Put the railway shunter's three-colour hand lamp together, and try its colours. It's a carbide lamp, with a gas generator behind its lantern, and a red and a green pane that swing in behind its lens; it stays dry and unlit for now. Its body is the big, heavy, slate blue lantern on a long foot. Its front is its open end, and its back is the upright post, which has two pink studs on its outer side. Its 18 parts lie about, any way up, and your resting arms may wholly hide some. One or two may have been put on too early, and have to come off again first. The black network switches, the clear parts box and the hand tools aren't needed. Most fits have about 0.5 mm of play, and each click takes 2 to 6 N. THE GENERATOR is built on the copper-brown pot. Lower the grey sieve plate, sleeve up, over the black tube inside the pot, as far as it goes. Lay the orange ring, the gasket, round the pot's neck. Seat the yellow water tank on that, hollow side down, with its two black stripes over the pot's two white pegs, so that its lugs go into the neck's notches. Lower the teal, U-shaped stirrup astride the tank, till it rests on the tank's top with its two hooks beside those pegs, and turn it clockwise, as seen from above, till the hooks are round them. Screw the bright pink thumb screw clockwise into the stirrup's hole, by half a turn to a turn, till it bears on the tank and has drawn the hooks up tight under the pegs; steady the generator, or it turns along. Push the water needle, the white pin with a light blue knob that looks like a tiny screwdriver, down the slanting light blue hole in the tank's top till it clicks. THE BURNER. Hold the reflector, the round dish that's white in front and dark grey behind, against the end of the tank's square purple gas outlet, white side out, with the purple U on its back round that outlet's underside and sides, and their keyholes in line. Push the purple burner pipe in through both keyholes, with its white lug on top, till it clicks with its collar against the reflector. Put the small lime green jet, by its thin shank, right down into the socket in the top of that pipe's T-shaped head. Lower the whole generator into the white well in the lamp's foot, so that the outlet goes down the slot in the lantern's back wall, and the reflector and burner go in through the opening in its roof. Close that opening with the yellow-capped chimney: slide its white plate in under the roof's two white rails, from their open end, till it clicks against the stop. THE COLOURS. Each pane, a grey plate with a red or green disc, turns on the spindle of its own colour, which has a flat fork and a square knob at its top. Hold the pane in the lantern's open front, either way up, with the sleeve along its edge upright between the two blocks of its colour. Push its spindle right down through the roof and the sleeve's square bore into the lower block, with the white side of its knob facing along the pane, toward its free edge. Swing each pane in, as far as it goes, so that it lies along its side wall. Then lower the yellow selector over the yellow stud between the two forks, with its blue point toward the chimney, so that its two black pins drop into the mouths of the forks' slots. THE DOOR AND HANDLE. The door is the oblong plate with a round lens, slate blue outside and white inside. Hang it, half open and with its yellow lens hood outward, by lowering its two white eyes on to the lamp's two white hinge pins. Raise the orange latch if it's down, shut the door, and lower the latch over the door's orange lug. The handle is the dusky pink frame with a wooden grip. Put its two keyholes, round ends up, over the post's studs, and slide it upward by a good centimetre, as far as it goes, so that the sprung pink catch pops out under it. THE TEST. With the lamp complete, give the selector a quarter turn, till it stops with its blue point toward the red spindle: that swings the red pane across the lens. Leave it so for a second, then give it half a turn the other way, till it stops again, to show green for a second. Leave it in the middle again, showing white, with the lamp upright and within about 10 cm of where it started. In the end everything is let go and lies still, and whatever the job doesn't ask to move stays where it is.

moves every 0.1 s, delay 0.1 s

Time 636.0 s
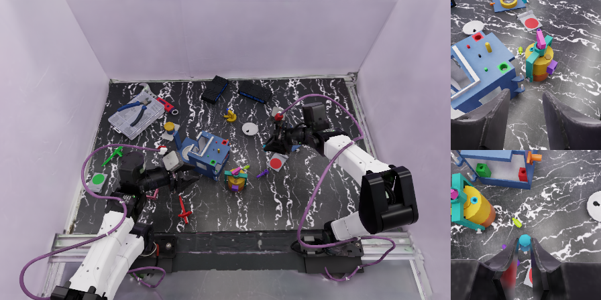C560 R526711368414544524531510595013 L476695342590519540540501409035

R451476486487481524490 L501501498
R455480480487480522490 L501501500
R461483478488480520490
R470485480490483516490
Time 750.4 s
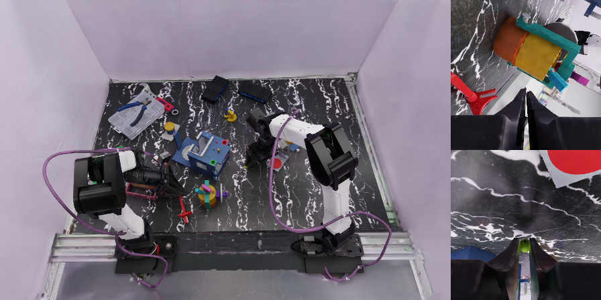C560 R512739368490599491545497411010 L464723339589546502544414527000

R497482505504500502490
R497482506504500502490
R497483506504500502490
R498488505503500502490
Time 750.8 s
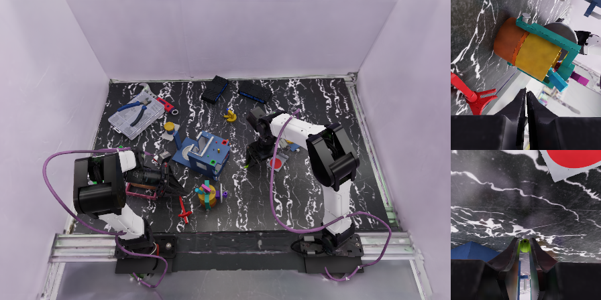C560 R511737368490599492545498411010 L464723339589546502544414527000

R499496501
R501502499
R501504499
R501504499
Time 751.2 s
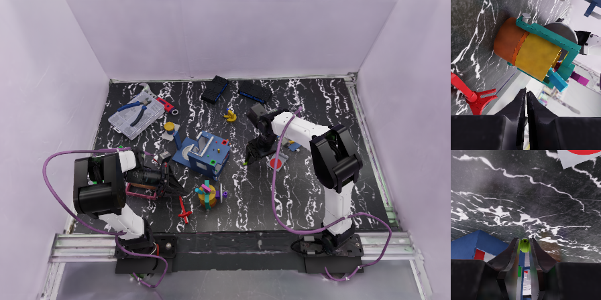C560 R511734369488599495545501411010 L464723339589546502544414527000

R501504499
R501504499
R501504499
R501504499
R501504499
R501504499
R512482504502500504490
R522460510504501509490
R533448510509499515490
R543440511513498519490
R540450502517493521490
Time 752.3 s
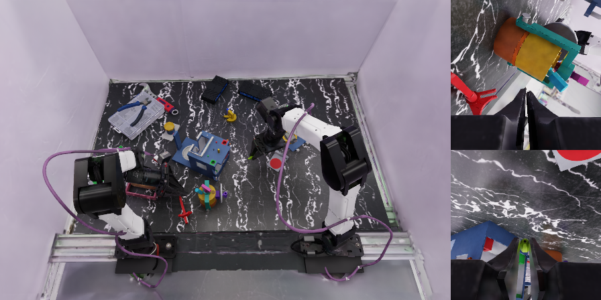C560 R517725372481598499543508410010 L464723339589546502544414527000

R531462497518489520490
R519474495520485519490
R512478497522484518490
R506480499525482517490
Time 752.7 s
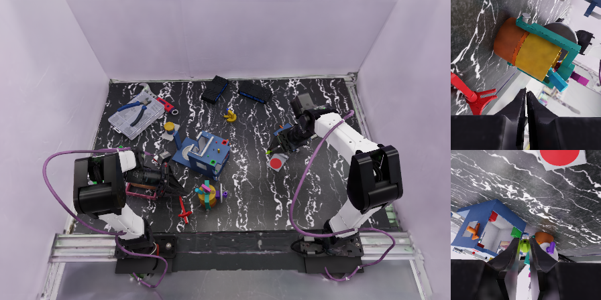C560 R529714370466594509543524413010 L464723339589546502544414527000

R503480499527482516490
R498481500529481515490
R495483500530481513490
R493484500530480512490
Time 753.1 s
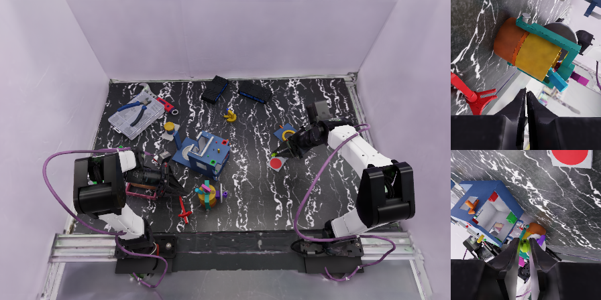C560 R533710366450584521550548428010 L464723339589546502544414527000

R491485500530480510490
R489486500531479509490
R486487499531479508490
R485488498531479508490
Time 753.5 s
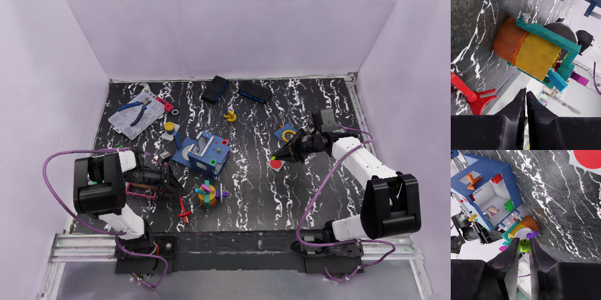C560 R532709362441576528556563446010 L464723339589546502544414527000

R484488498531479507490
R483488498531479507490
R481488497532478506490
R479488496532477506490
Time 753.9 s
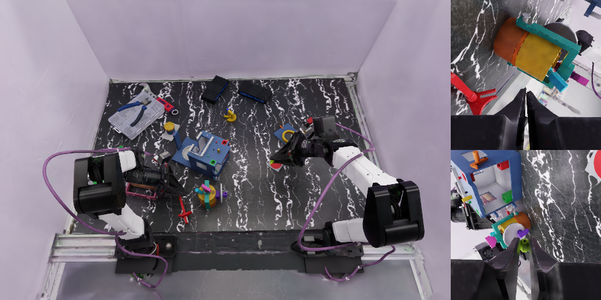C560 R530710358432565534560576473010 L464723339589546502544414527000

R478488495532477505490
R478488495532478505490
R477488495532478505491
R477488494533478505491
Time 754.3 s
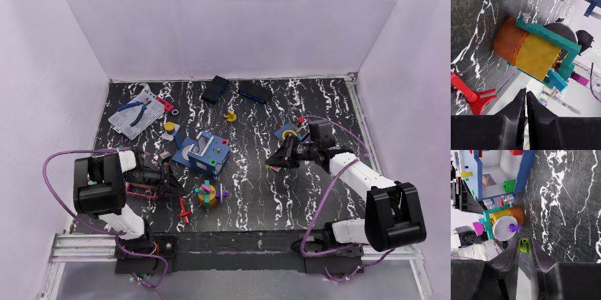C560 R526711355425558533561580498010 L464723339589546502544414527000

R476488494533479505491
R476488493533479505491
R475487493533479505491
R475486493533479506491
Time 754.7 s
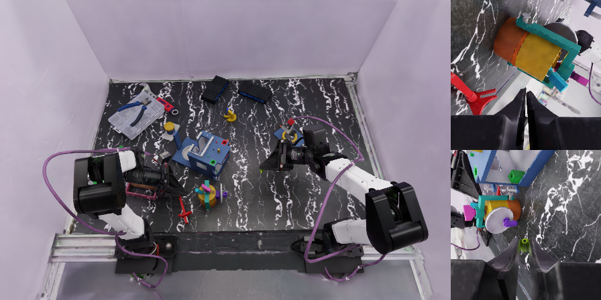C560 R521713350418549530556577530010 L464723339589546502544414527000

R474487493533480506491
R474489491532480506491
R473489491532481506491
R473490491532481507491
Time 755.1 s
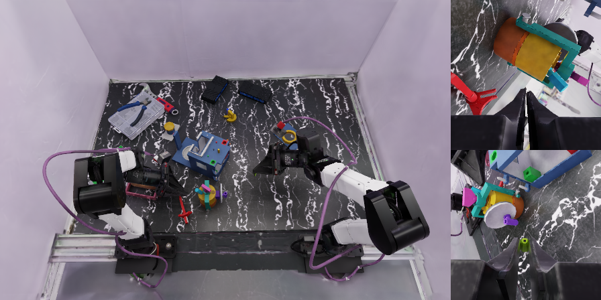C560 R515713347412540525547568557010 L464723339589546502544414527000

R473491490532481507491
R472492489532482507491
R472490488532482508491
R471490487532483509491
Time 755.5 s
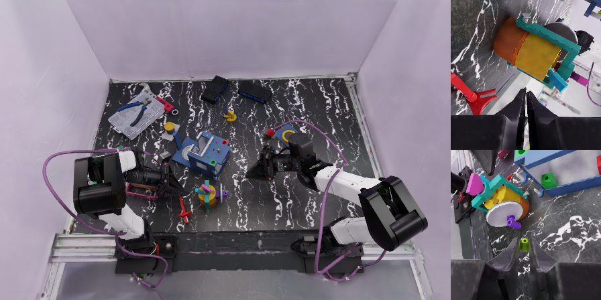C560 R509715343407533518534553578010 L464723339589546502544414527000

R471490488532483509491
R471490486532484510491
R471490485533485511491
R472492484533486512491
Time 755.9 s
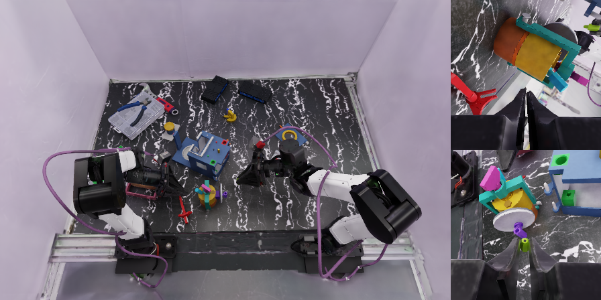C560 R501716338404525509518534592010 L464723339589546502544414527000

R473493485531487513491
R479491492526491511491
R485493496522495511491
R489494498518497510491
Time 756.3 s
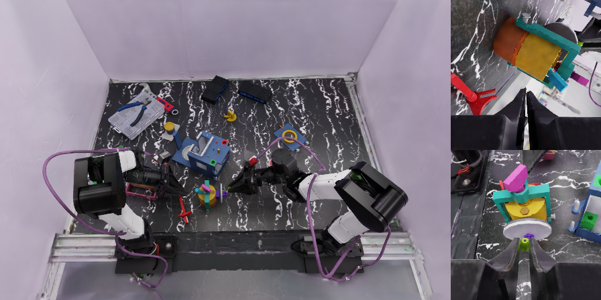C560 R495719333402519500503515599010 L464723339589546502544414527000

R491499497515498509491
R492499497513498507491
R494496500511499507491
R495494502510500507491
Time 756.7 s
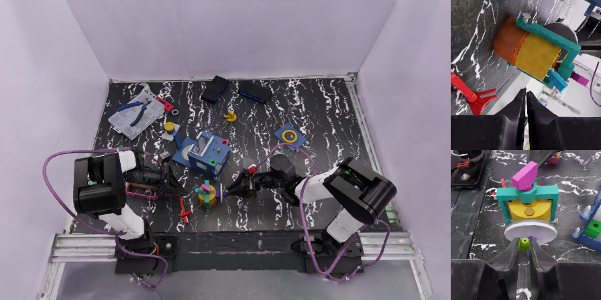C560 R493722332401515498499507600010 L464723339589546502544414527000

R496497502508500506491
R497500502506500505490
R496499502506500505490
R497496501506500505490
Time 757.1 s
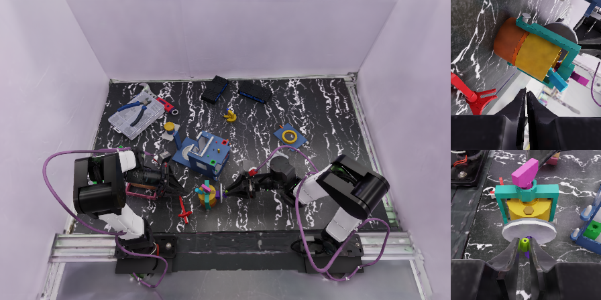C560 R493724332401514498499504600010 L464723339589546502544414527000

R497495501505500504490
R498495500504500503490
R498495500504500503490
R498496500504500503490
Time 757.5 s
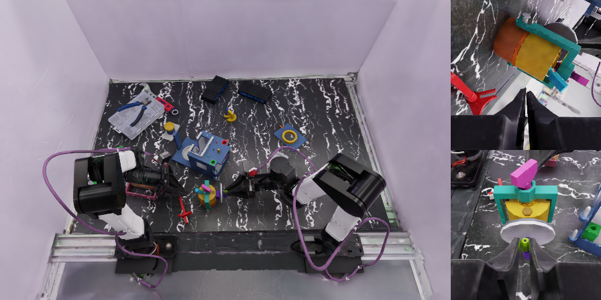C560 R492724333401513498499503600010 L464723339589546502544414527000

R498495500504500503490
R498496500503500503490
R498496500503500502490
R499497501
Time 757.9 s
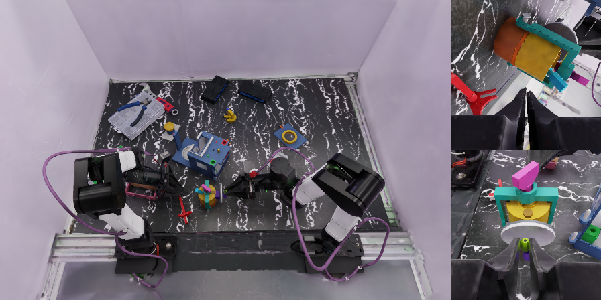C560 R492724333401511498498501600010 L464723339589546502544414527000

hold
hold
hold
hold
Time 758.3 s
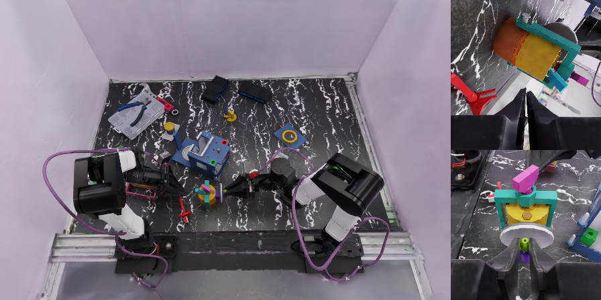C560 R492723333401510498498499600010 L464723339589546502544414527000

R501501501
R501502501
R501503502499501500490
R501503502
R501503502
R501502502
R501501502
R501502502
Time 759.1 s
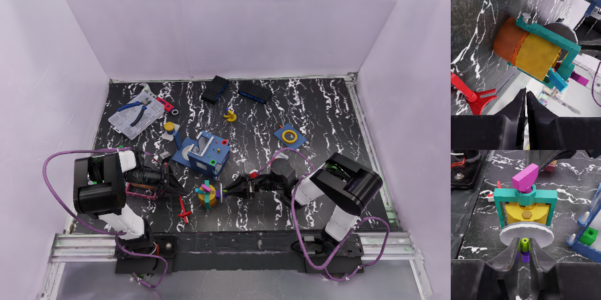C560 R492724333401510499498499600010 L464723339589546502544414527000

hold
hold
hold
hold
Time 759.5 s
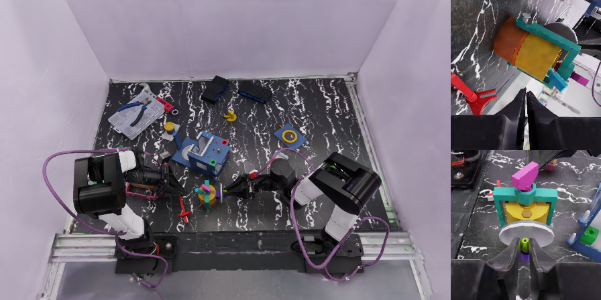C560 R492724333401510499498499600010 L464723339589546502544414527000

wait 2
R500500501
R500501501
hold
R500502501
hold
R500501501
R500501501
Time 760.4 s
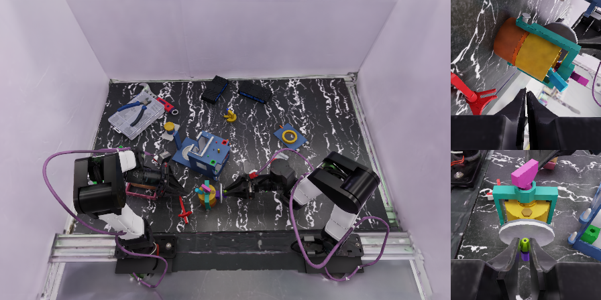C560 R492725333401510499499500600010 L464723339589546502544414527000

R500502501
R500503501
R500504501
R500503501
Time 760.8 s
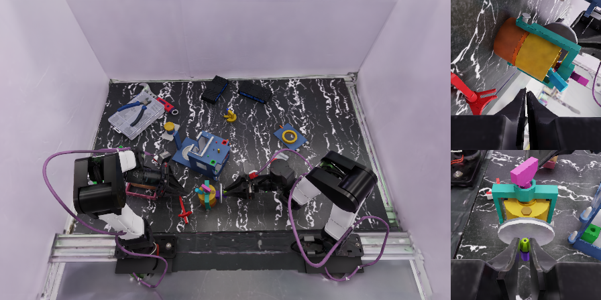C560 R492726333401510499499500600010 L464723339589546502544414527000

hold
hold
hold
hold
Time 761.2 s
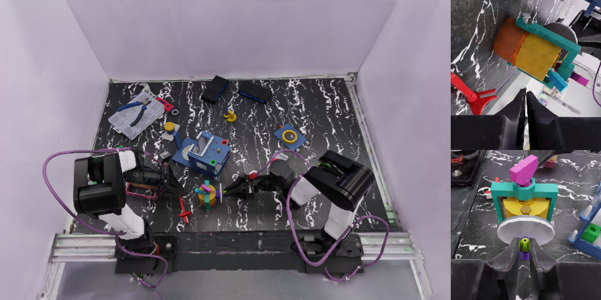C560 R491726333401510499499500600010 L464723339589546502544414527000

R501501500500500500527
R501501500500500500527
R500501500500500500524
hold
hold
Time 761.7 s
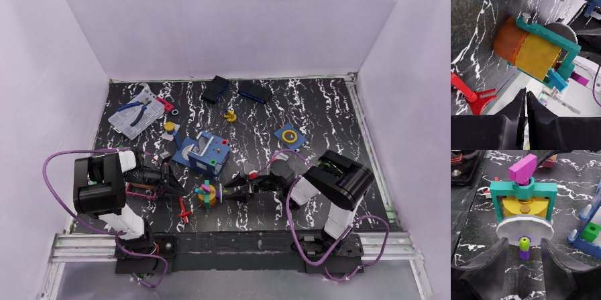C560 R492726333401510499499500600036 L464723339589546502544414527000

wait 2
R506491500
R511483500
R517475500
R518470498
R513482495499497499500
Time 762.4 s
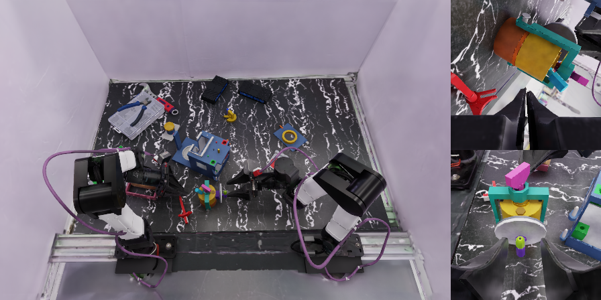C560 R494721335400508502501498600036 L464723339589546502544414527000

R508498493497497496500
R504509492496497495500
R503509493497497496500
R502505495498498498500
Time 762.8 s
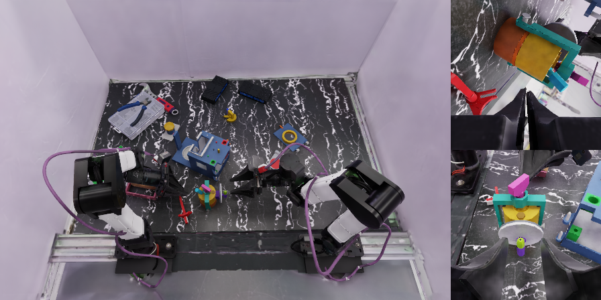C560 R497717335400508501501498600036 L464723339589546502544414527000

R502503495
R501502496
R501501498
hold
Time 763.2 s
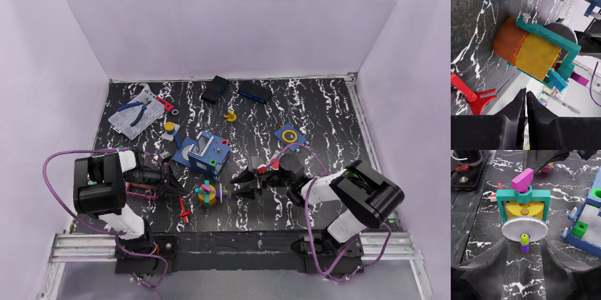C560 R497719334401510500500501600036 L464723339589546502544414527000

R500497500
R500497500
R500497501
hold
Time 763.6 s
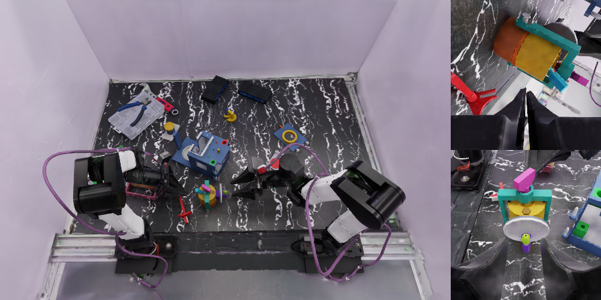C560 R497718333401510499499501600036 L464723339589546502544414527000

hold
hold
R503494507500502499500 L488494507499501506535
R506488514499504498500 L477487513497502511535
R506487514499504498500 L476487514497503512529
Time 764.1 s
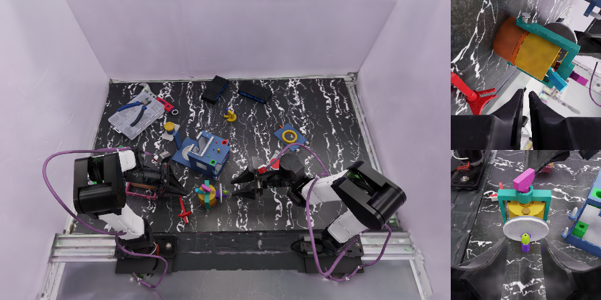C560 R497718334401510499499500600036 L464723339589546502544415528005

R508484524499508497500 L480489508494505514500
R510485532497511496500 L488493496489506515500
R513485538496513494500 L491494495488507516500
R517484542496516493500 L494492497488506518500
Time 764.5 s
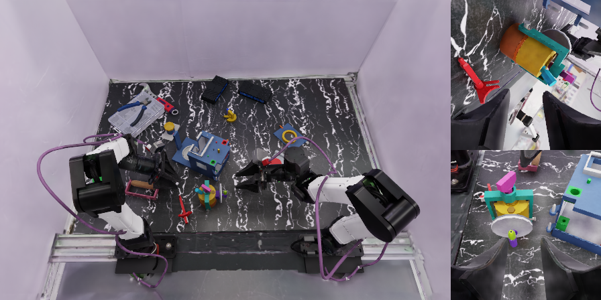C560 R502713340401513507508501600036 L457718346582557500555421527035

R520486542495517492500 L496491498487505519500
R519491537495516492500 L497492498487503518500
R523493536494517492500 L498491499487501519500
R526493535493518491500 L499491499487500521500
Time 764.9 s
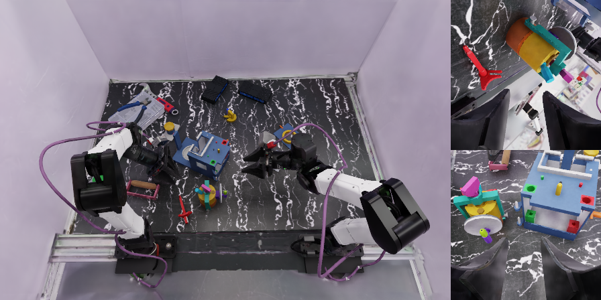C560 R507708350404517520521503598036 L457716347573568492567431527035

R525492531494516492500 L499493499488499520500
R529488531495517492500 L501492500490498521500
R532488529495518492500 L501491500490496523500
R529491525495516492500 L501492500492496521500
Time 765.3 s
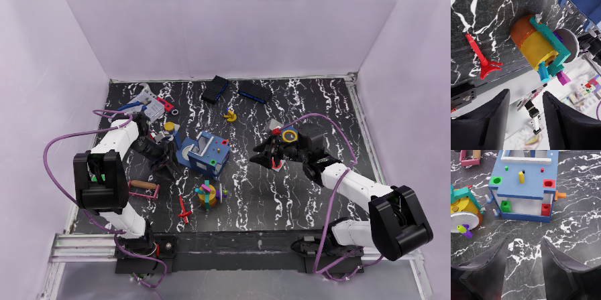C560 R516706360410526535538506592036 L458713348560579485579446530035

R533489523495517492500 L503490502494494522500
R536489521494517491500 L503490502495493523500
R533490518495515492500 L503491502497493521500
R536489516495516492500 L505488504499492522500
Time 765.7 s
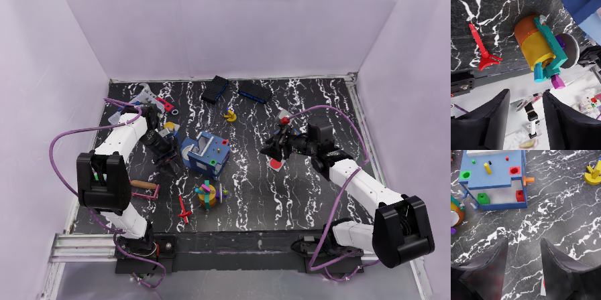C560 R525704365418533546551508586036 L461711349547586483585460533035

R539490512494517491500 L506488504501490523500
R535491510494515492500 L504488504502490521500
R539488508494516492500 L507487504504489521500
R541489505493516491500 L507486504506487521500
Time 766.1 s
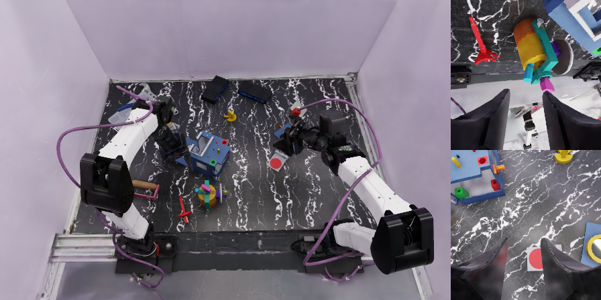C560 R537701369430542557566508575036 L465707350531594485590476537035

R536491503494515492500 L506486504507488519500
R539490499494516491500 L508484505510486518500
R540491494493516491500 L508483505512484517500
R537491495493514492500 L507483505512485515500
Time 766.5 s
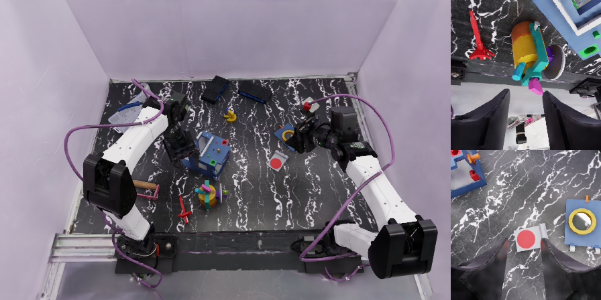C560 R546699370440549563575507566036 L469705351519598490590486541035

R540490492493515491500 L510480505514485514500
R540492488492515491500 L510479506516483513500
R536493487492514492500 L507482506515484512500
R537492483492515491500 L509480504517483510500
